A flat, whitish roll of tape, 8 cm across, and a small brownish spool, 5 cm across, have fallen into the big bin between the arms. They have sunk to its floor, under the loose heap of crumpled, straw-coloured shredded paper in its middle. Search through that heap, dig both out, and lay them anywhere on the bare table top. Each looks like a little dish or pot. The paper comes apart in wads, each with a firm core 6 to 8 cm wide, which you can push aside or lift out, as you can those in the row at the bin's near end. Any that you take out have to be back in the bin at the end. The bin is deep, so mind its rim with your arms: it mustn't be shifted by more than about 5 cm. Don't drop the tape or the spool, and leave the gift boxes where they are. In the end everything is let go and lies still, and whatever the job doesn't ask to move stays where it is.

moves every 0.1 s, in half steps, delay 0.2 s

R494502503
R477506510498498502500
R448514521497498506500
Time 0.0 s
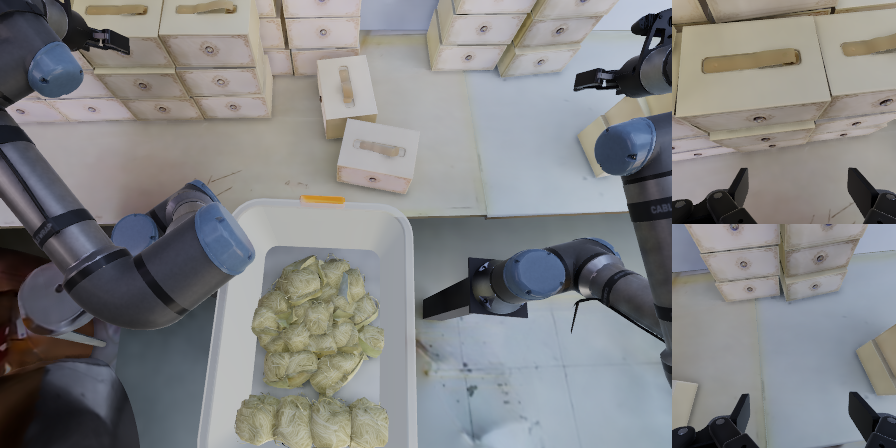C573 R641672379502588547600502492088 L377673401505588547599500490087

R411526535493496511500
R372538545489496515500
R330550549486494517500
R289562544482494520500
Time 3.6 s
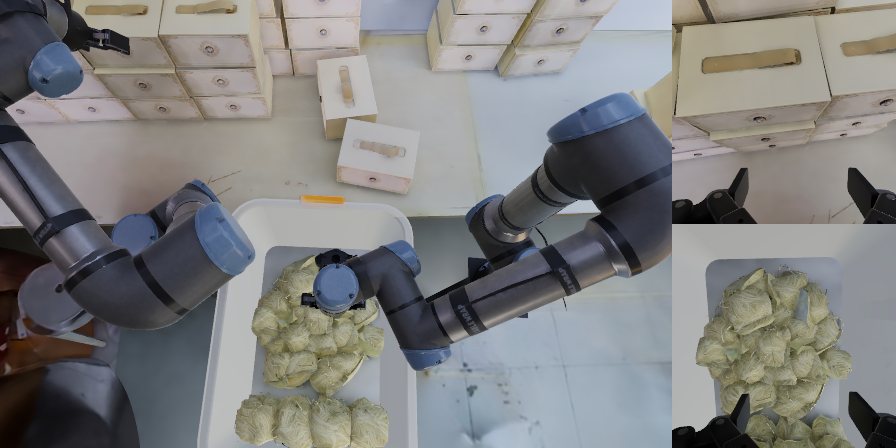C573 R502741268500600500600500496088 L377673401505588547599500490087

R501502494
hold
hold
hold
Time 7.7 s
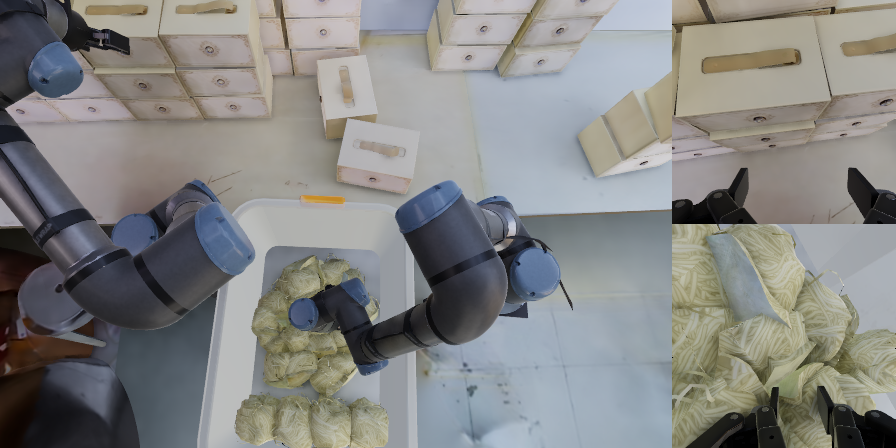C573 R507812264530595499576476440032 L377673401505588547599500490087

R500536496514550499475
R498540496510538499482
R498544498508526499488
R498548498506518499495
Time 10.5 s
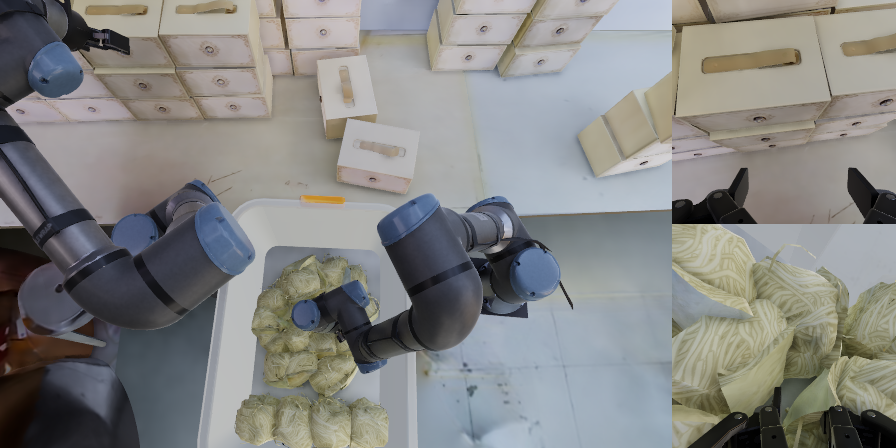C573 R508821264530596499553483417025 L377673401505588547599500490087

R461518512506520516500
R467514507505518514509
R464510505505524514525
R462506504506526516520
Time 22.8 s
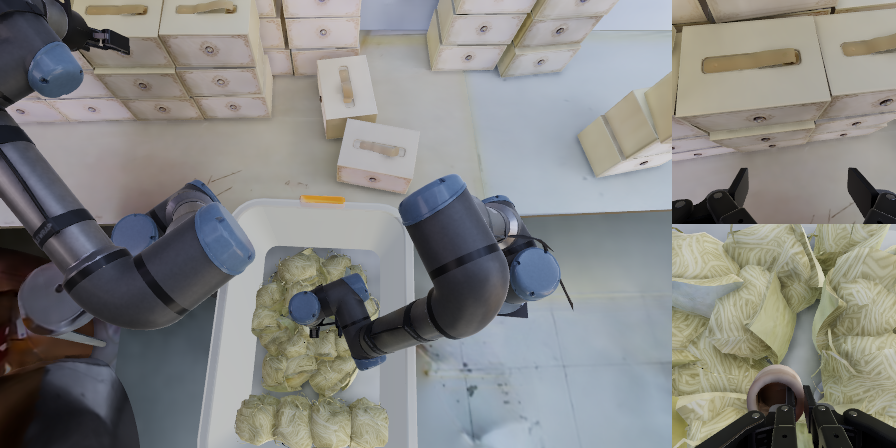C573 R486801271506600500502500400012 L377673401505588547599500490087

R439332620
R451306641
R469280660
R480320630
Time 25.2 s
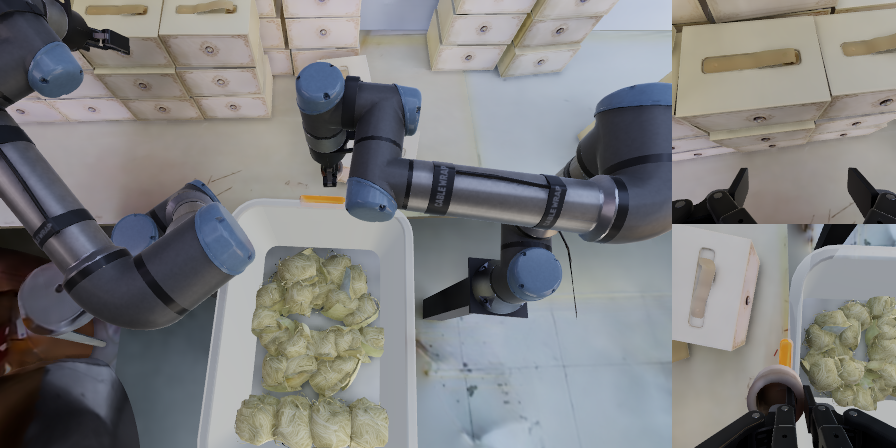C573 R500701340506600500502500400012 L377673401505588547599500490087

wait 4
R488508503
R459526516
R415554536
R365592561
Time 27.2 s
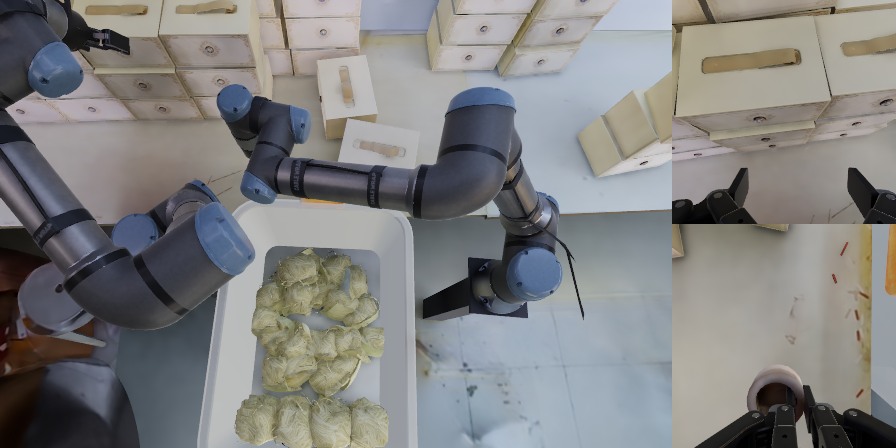C573 R452753369506600500502500400012 L377673401505588547599500490087

R476564526
R487534515
R495516507
R496508504
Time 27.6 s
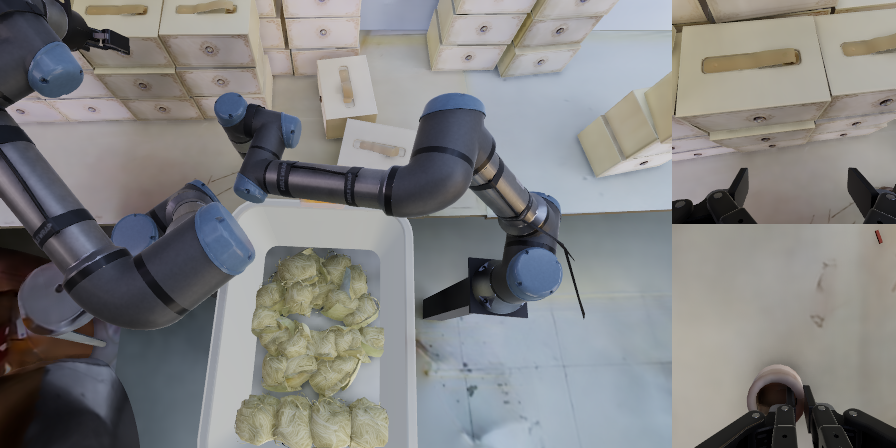C573 R447766374506600500502500400012 L377673401505588547599500490087

hold
hold
hold
hold
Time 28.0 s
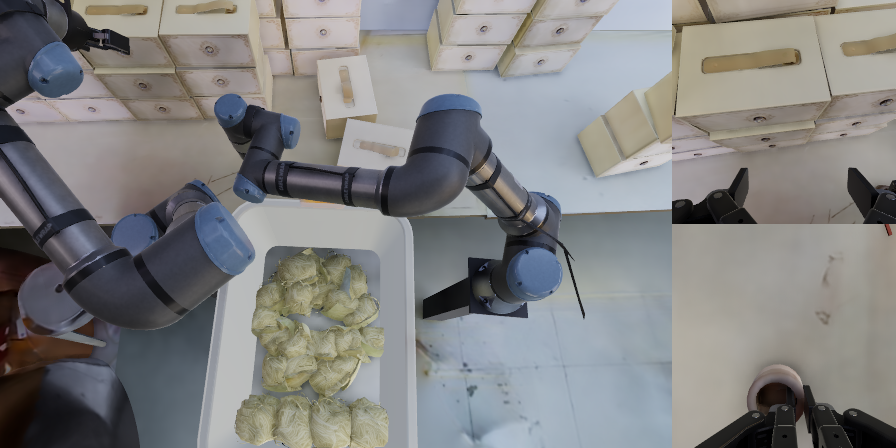C573 R446766374506600500502500400012 L377673401505588547599500490087

hold
hold
hold
hold
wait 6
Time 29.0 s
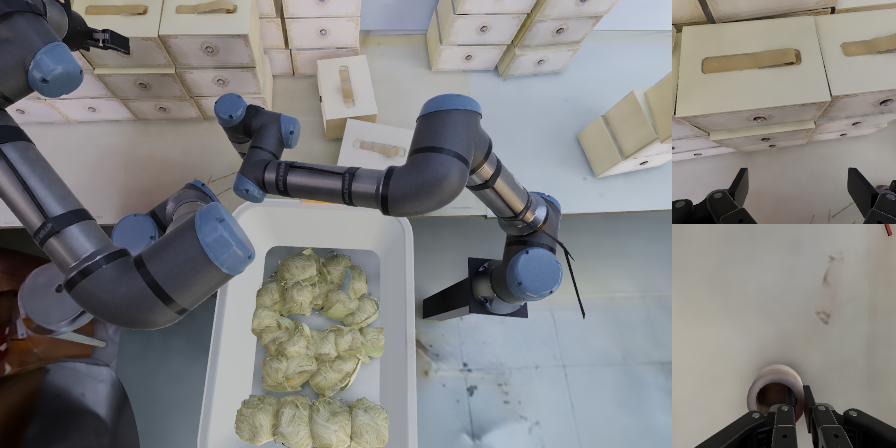C573 R447766374506600500502500400012 L377673401505588547599500490087

R500510500
R500518500
R500520500
R500518500500500500517
R500516500500500500517
R500512500500500500517
R500510500500500500517
R500508500500500500515
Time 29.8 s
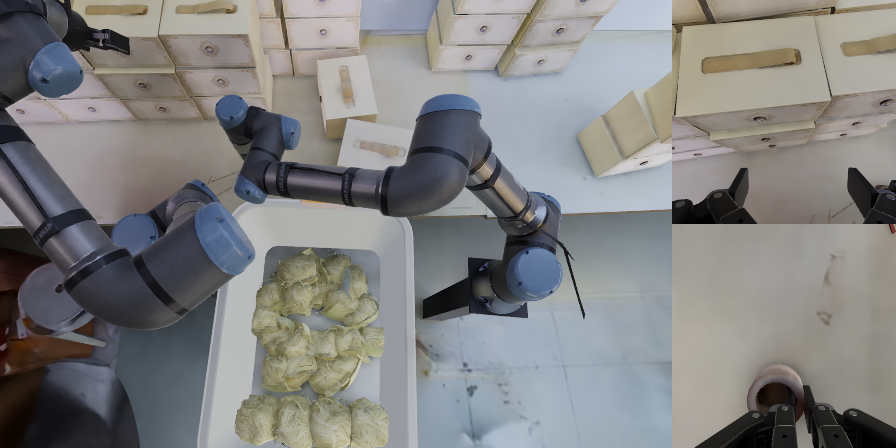C573 R447768374506600500502500400013 L377673401505588547599500490087

R500504500
hold
hold
hold
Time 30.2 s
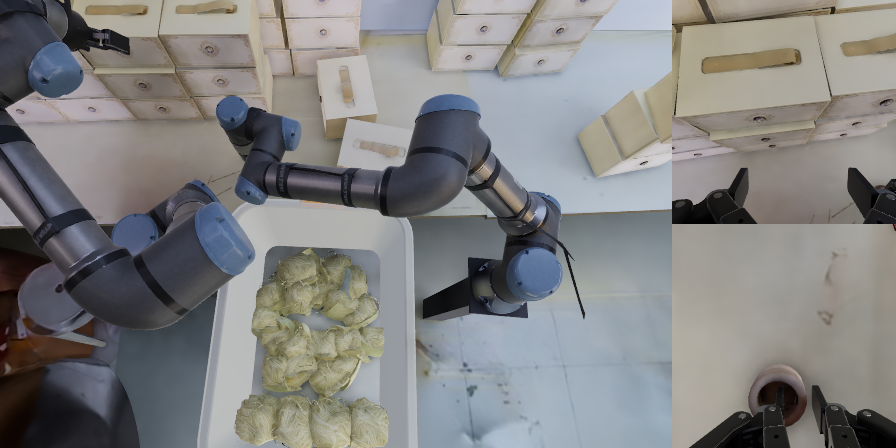C573 R447769374506600500502500400029 L377673401505588547599500490087

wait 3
R500486500
R500474500
R500468500
R498456500
R498452500
R498448500
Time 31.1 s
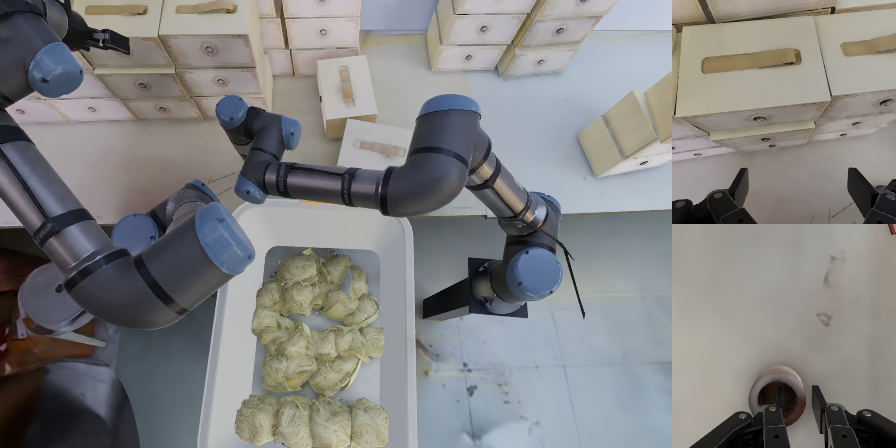C573 R447767374506600500502500400028 L377673401505588547599500490087

R496454500
R496464500
R496476500
R498484500
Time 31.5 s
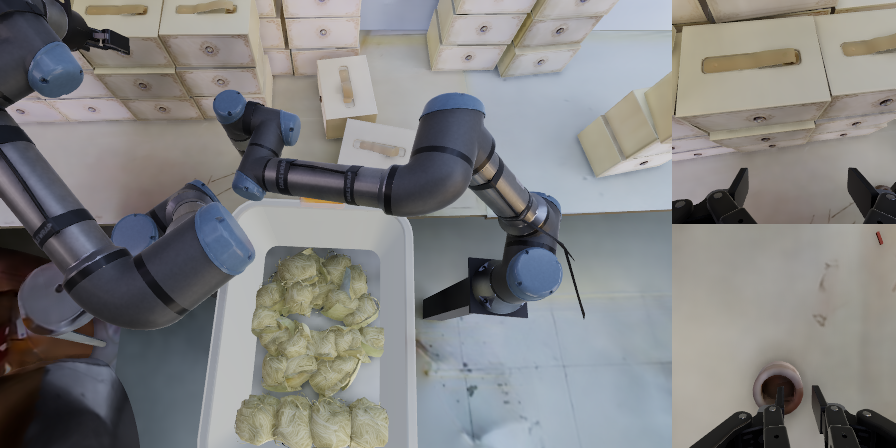C573 R447762374506600500502500400028 L377673401505588547599500490087

R498490500
R498492500
R498496500
hold
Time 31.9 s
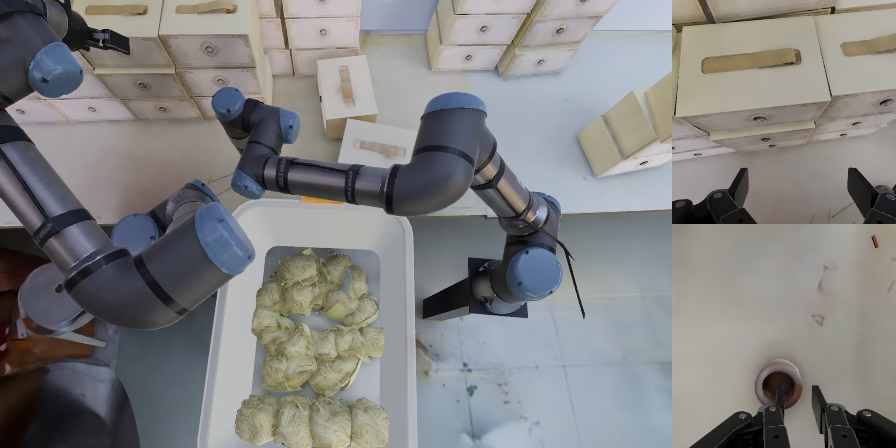C573 R447760374506600500502500400028 L377673401505588547599500490087

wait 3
R507488489500498500500
R525454463500490500500
R557408424498480500500
R599362382498468498500
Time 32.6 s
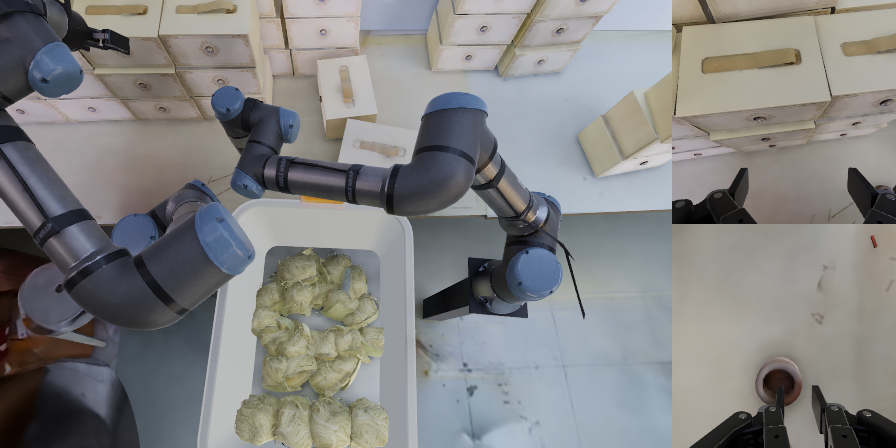C573 R447758373505600500503500400028 L377673401505588547599500490087

R642330348498458498500
R624362373498464498500
R654360363498460500500
R675372361498458500500
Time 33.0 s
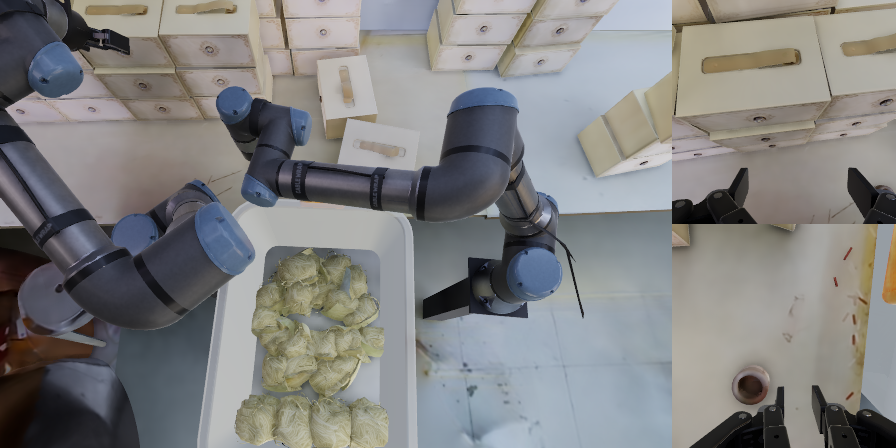C573 R458741359506600500515499401028 L377673401505588547599500490087

R644404392498466500500
R658414392498466500500
R652432405498468500500
R629450423498474498500
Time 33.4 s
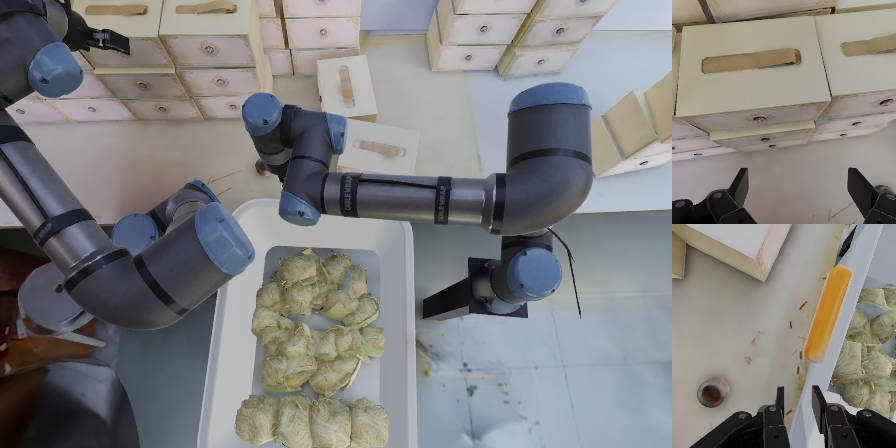C573 R476727345505600500531499405028 L377673401505588547599500490087

R595468447498480498500
R561482468498488498500
R534494483500494498500
R517498492
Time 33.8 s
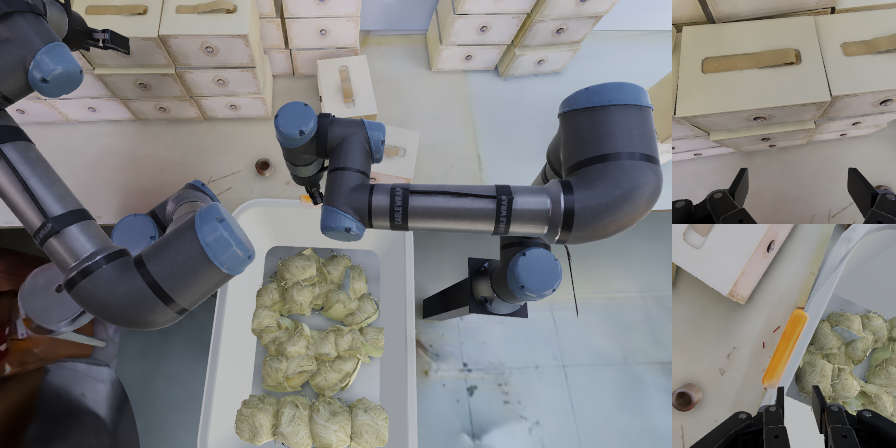C573 R490721336505600500540498408028 L377673401505588547599500490087

R510502495
R506502497
R504502500
hold
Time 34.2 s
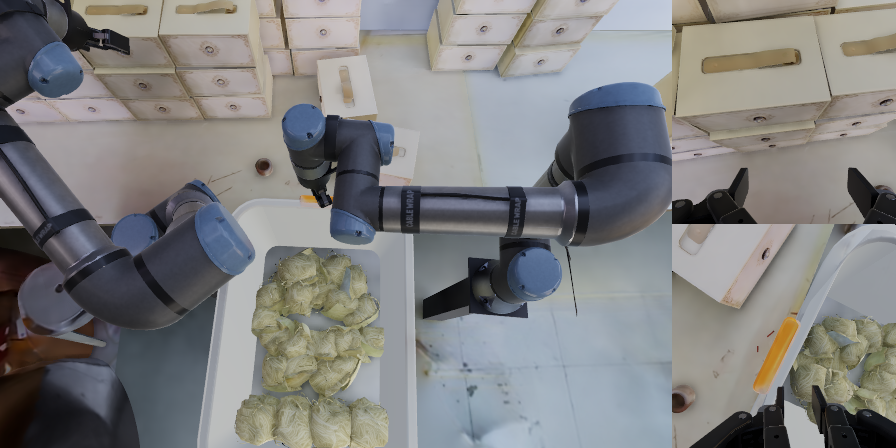C573 R492720335505600500541498409028 L377673401505588547599500490087

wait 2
R493510495500498500500
R476536476498492502500
R453578446498484502500
R429628408498476502500
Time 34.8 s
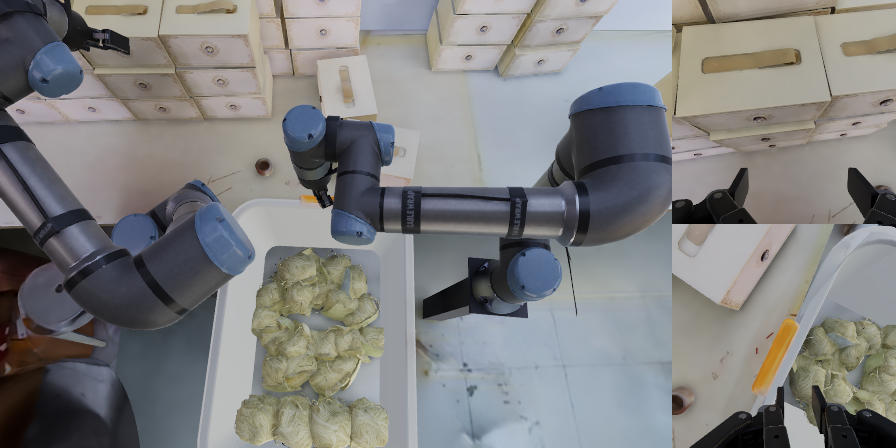C573 R492722334505600500542498409028 L377673401505588547599500490087

R413676370498466502500
R429650388498472500500
R430680360498466500500
R440706335498460500500
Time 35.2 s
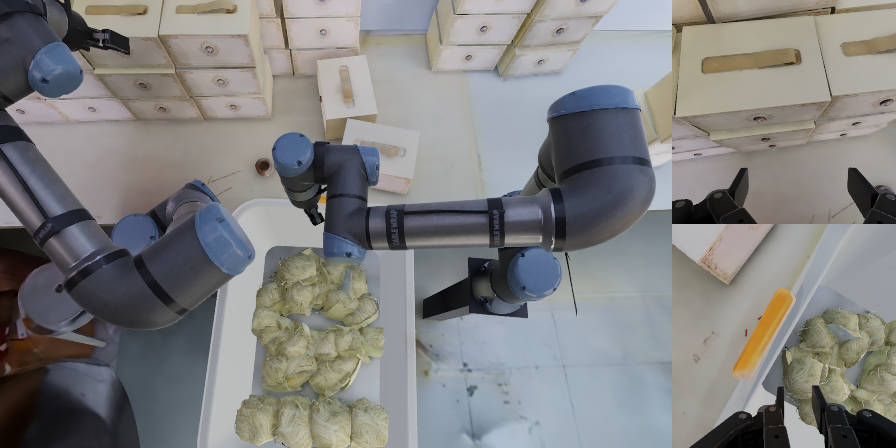C573 R484736323505600500551498414028 L377673401505588547599500490087

R455670364498468500500
R468698338498462500500
R487716322498458500500
R496674356498466500500
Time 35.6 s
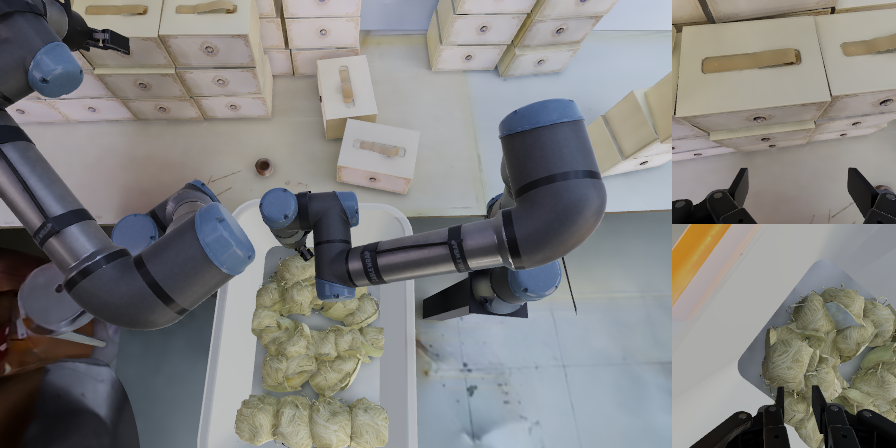C573 R477758306505600500563497422028 L377673401505588547599500490087

R513690342498462500500
R531692340498460502500
R547698337498458502500
R542654373498466500500
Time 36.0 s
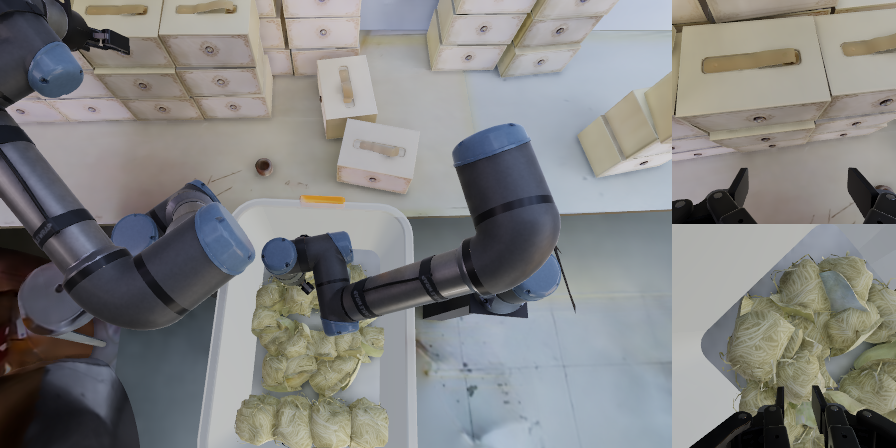C573 R477781287504600500574497433028 L377673401505588547599500490087

R550638389498468500500
R549614409498474500500
R541590430498480500500
R531562451498486500500
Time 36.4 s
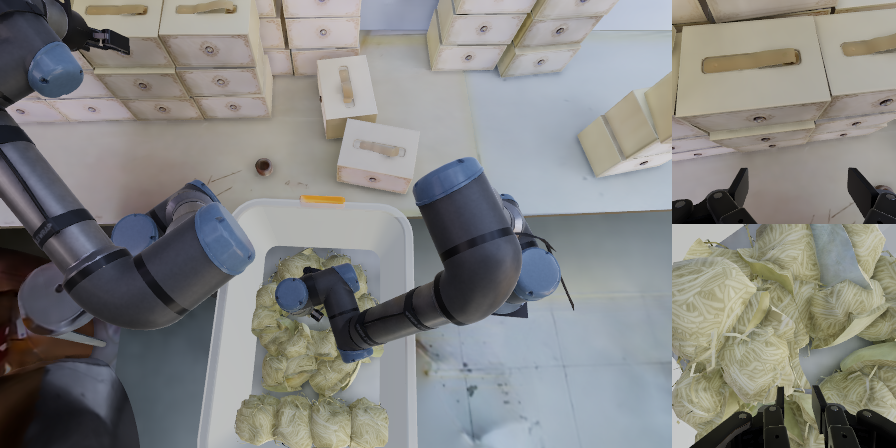C573 R482800271504600500583497445028 L377673401505588547599500490087

R519538470500492500500
R511522485
R505512491
R502506496
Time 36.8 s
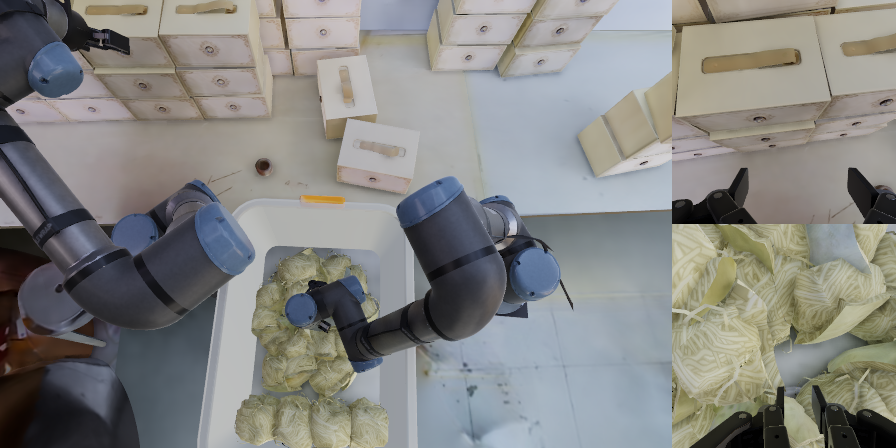C573 R486807266504600500586497449028 L377673401505588547599500490087

R500504498
hold
hold
hold
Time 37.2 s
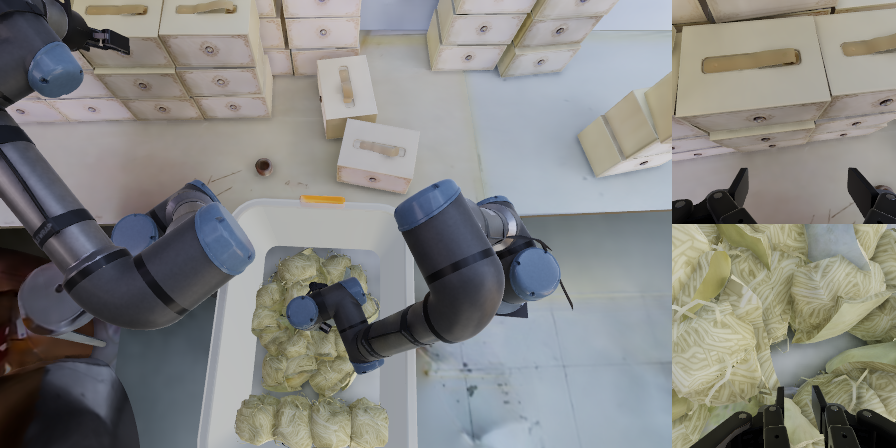C573 R486808265504600500586497450028 L377673401505588547599500490087

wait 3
R498510500
R498522500498502500500
R498534500
R498530500
R498534500500506500500
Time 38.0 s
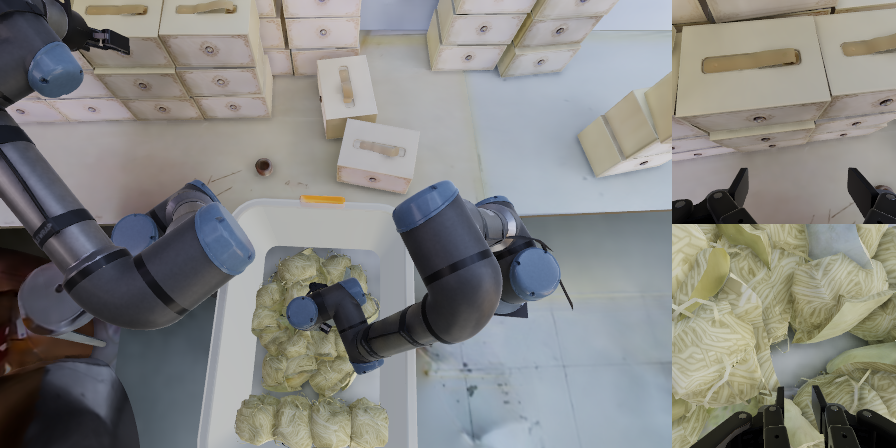C573 R486810265504600500586497449028 L377673401505588547599500490087

R498538500500508502500
R498542498500508502500
R498546498500510502500
R498548498500510500500
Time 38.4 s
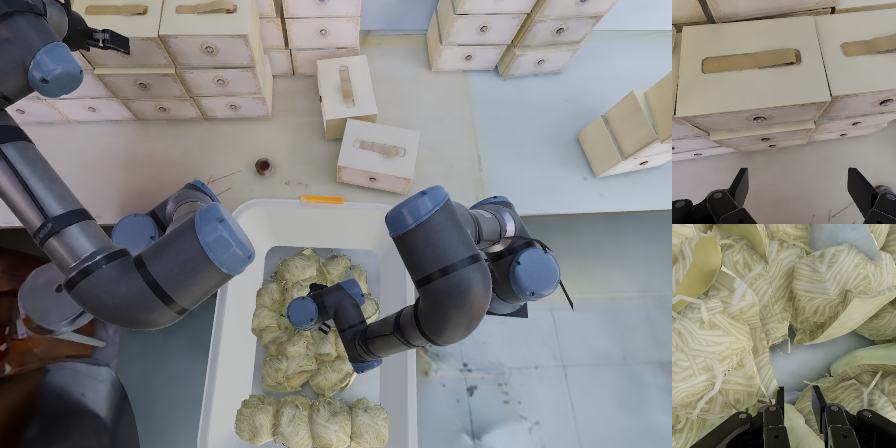C573 R485815265503600500585497447028 L377673401505588547599500490087

R498548496500510500500
R498542496500508500500
R491534489500508502507
R484526479500506502507
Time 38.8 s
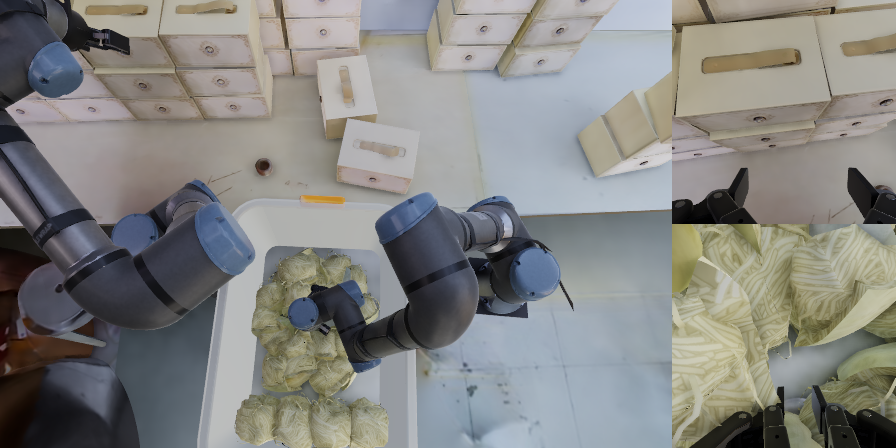C573 R485820265503600500583497444028 L377673401505588547599500490087

R479520472500506502507
R475516466500506502507
R472514464500508504500
R472514462500508504500
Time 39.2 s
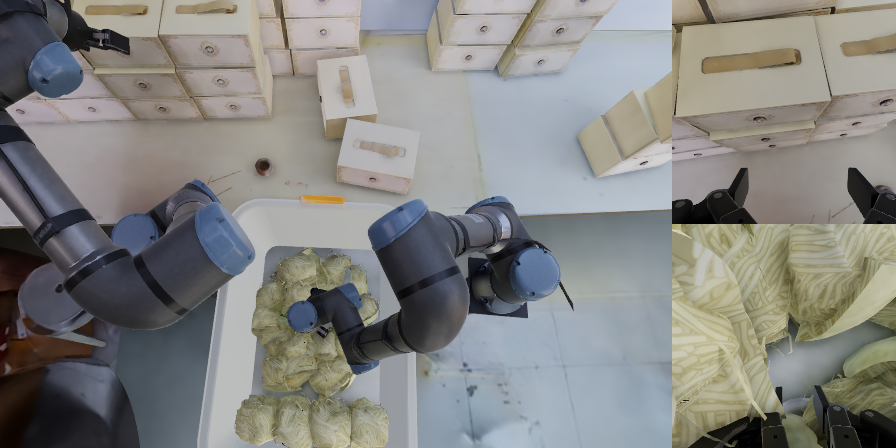C573 R483823262502600500581498442035 L377673401505588547599500490087

R475512468500506504500
R475508466
R473504466
R472502464
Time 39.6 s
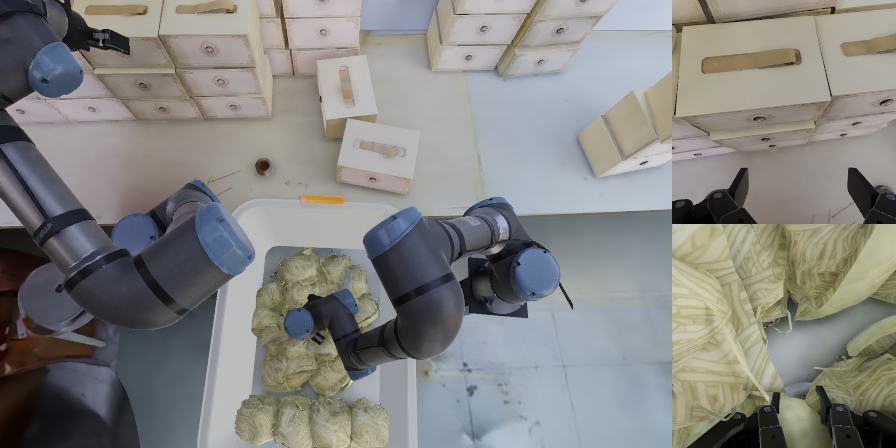C573 R480824258501600500580499439035 L377673401505588547599500490087

R472502462
R470502463
R470500461502502500500
R470500461
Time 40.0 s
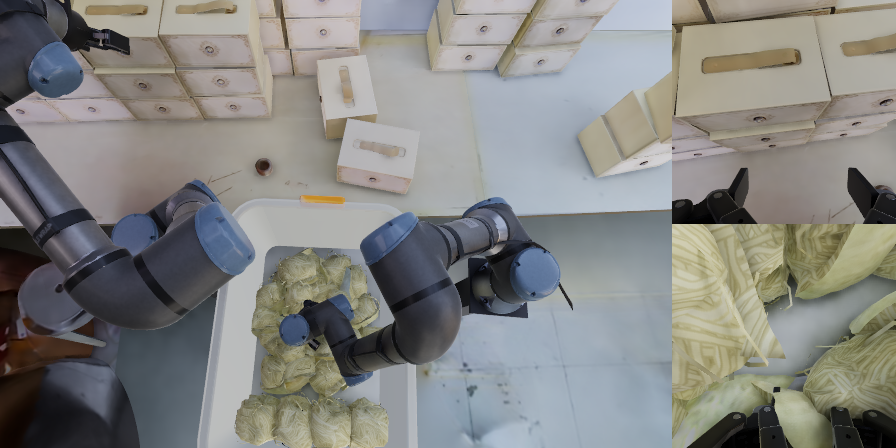C573 R476824253500600500579500439035 L377673401505588547599500490087

R477500468
R477500468
R477498468
R475498466
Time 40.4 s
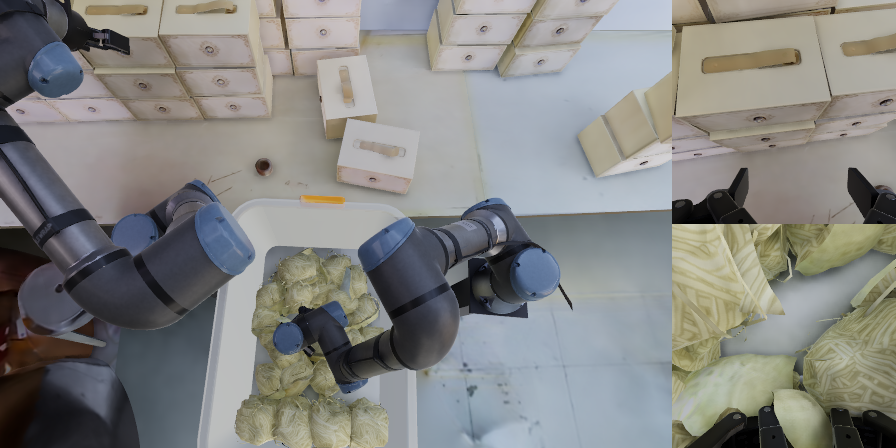C573 R473824250500600500579500439035 L377673401505588547599500490087

R472496464
R470496463
R470496463
R470496461
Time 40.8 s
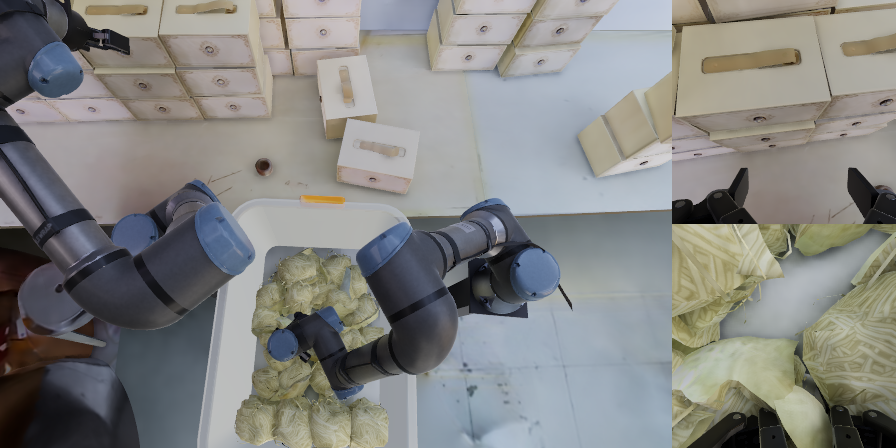C573 R469824245500600500579500438035 L377673401505588547599500490087

R477498470
R484486479
R491476487
R497466494
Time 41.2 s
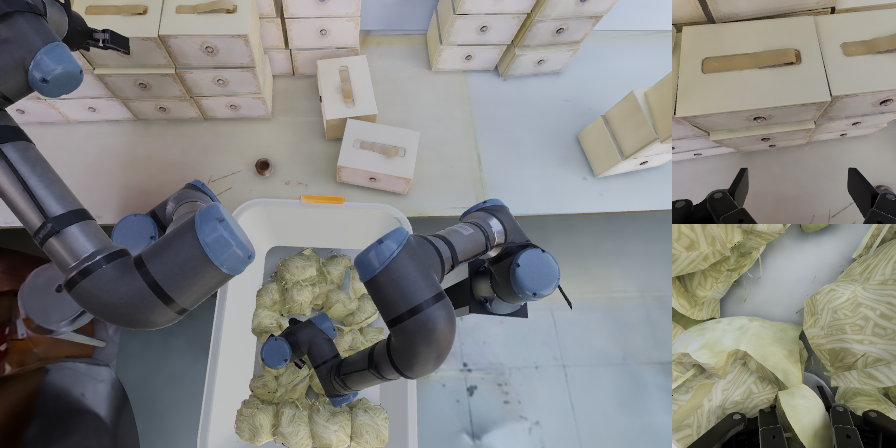C573 R466823241500600500579500438035 L377673401505588547599500490087

R498454496
R498450496
R500448498
R502456498
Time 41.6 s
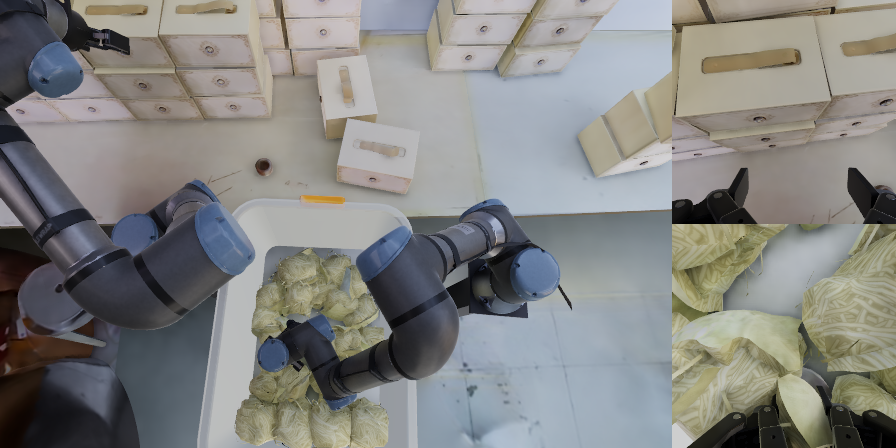C573 R465819241500600500579500438035 L377673401505588547599500490087

R502454500
R502454500
R502452500
R502462500
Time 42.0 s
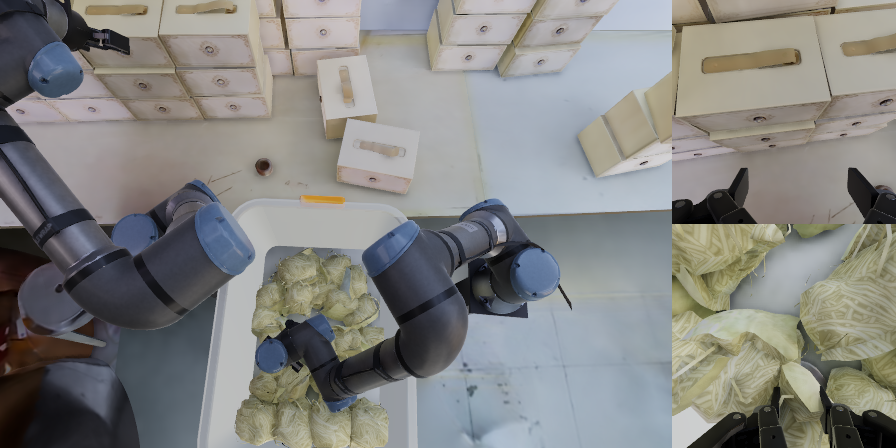C573 R465813240500600500579500438035 L377673401505588547599500490087

R502472500
R502484500
R502490500
R502496500
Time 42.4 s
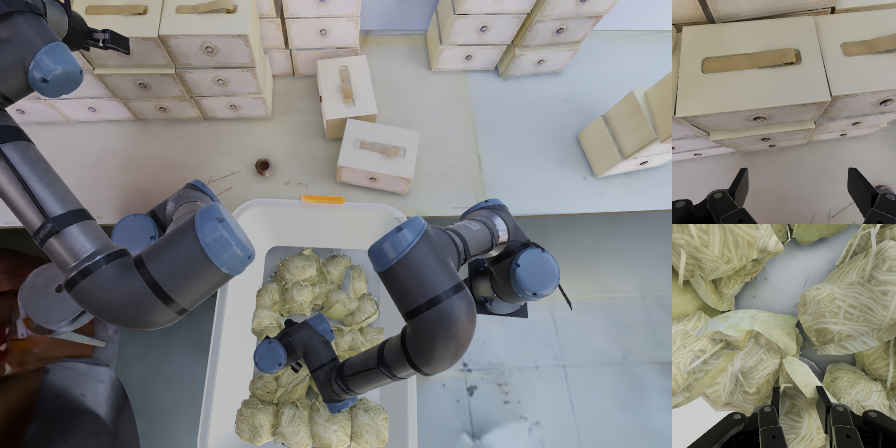C573 R465810240500600500579500438035 L377673401505588547599500490087

hold
hold
hold
hold
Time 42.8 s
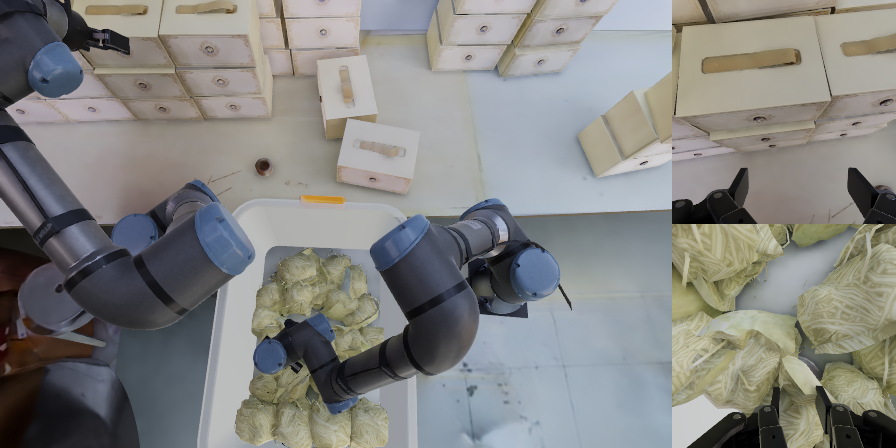C573 R466809240500600500579500438035 L377673401505588547599500490087

R498502498500494500507
R495500494500488500507
R491500491500478500520
R489500489500470500520
R489500487500466500517
R491500489500472500513
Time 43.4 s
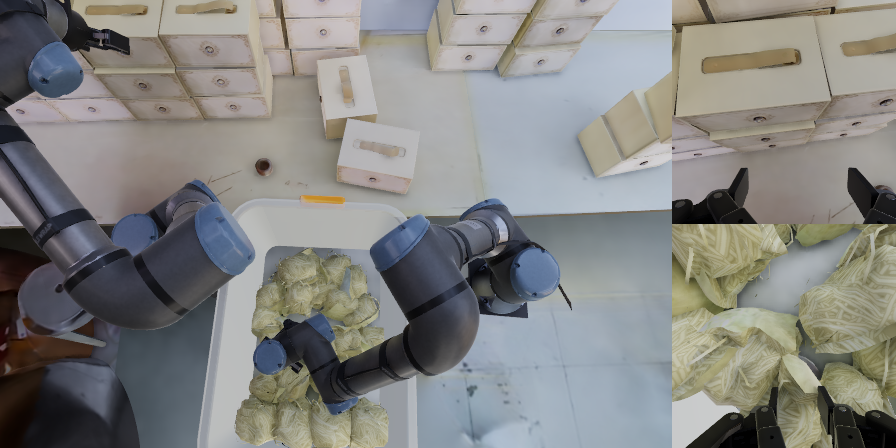C573 R465809240500600500582500443042 L377673401505588547599500490087

R491500489500474500521
R491500489500476500514
R491500489500476500514
R491500489500476500514
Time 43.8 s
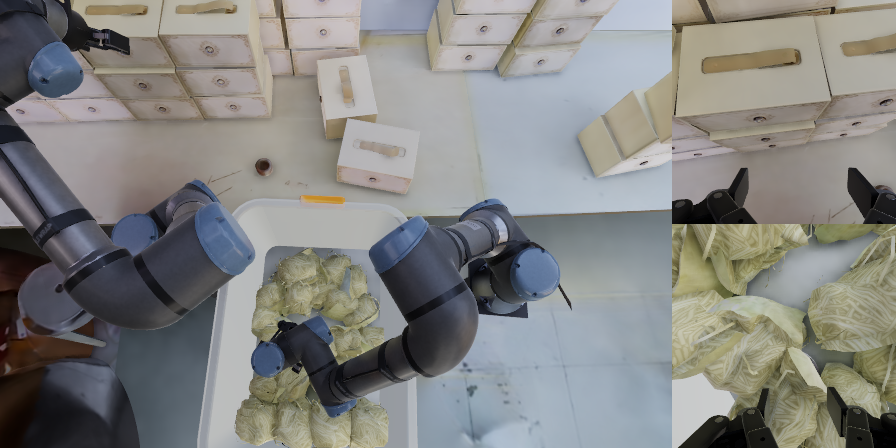C573 R464809238500600500589500455059 L377673401505588547599500490087

R491500491500478500507
R493500493500482500500
R493500493500484500512
R493500493500484500512
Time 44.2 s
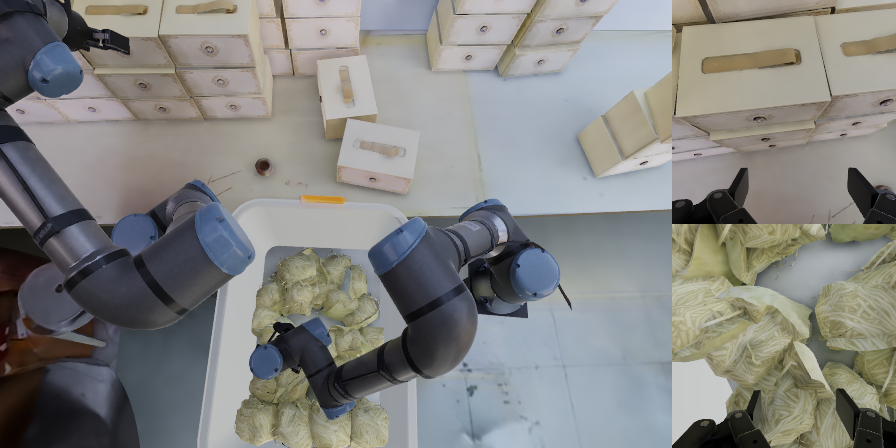C573 R463808237500600500593500462070 L377673401505588547599500490087

R493502493500484498512
R493502493500484498512
R493502493500484498506
R495500492500484500500
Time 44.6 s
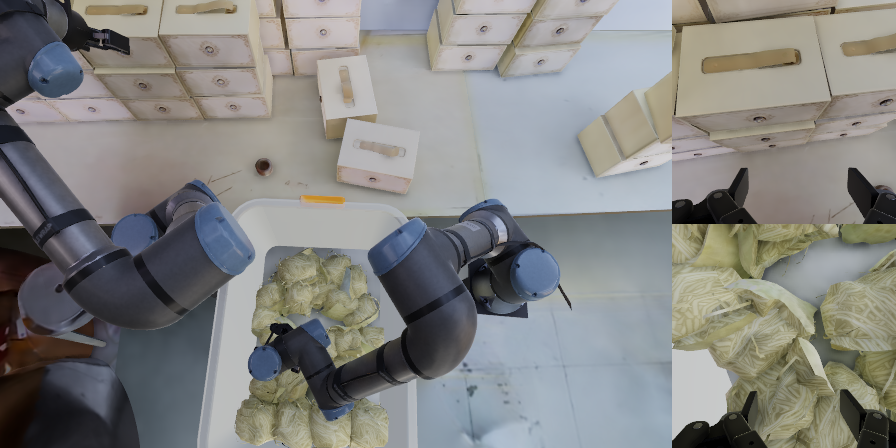C573 R462808236500600500595500469082 L377673401505588547599500490087

R495500494500484500500
R495500494500486500500
R495500494500486500507
R495502494500486500507
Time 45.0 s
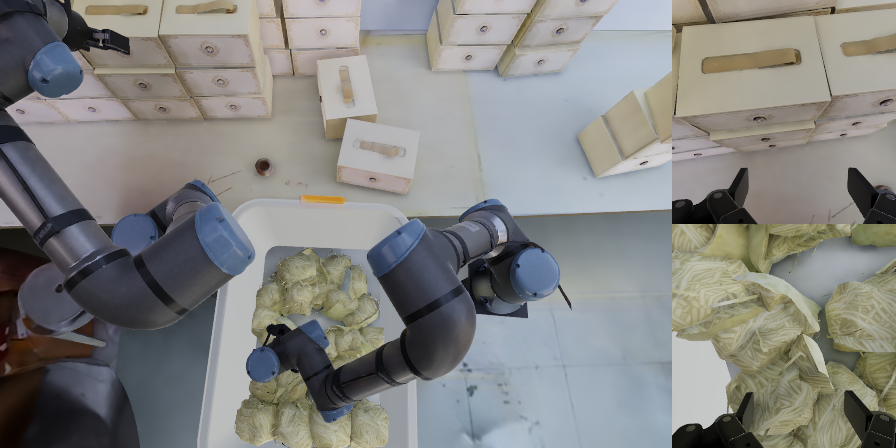C573 R462808236500600500597500475082 L377673401505588547599500490087

R493502495500486500507
R495502494500488500507
R496502496500490500500
R498502496
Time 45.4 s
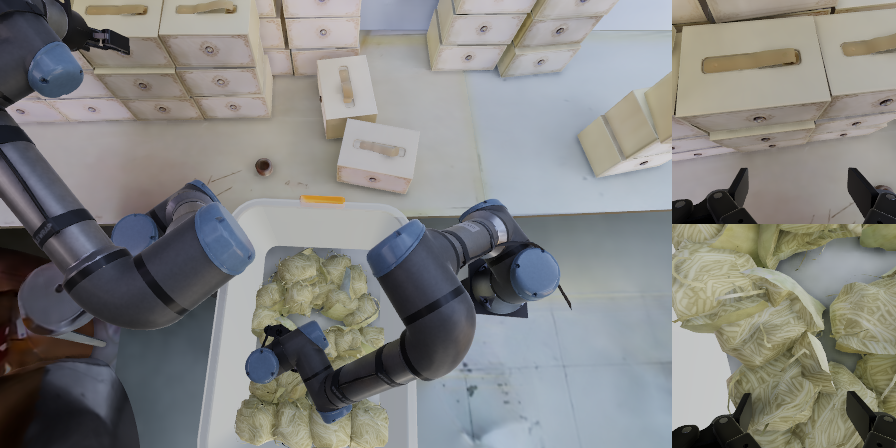C573 R461808235500600500598500480088 L377673401505588547599500490087

hold
hold
hold
hold
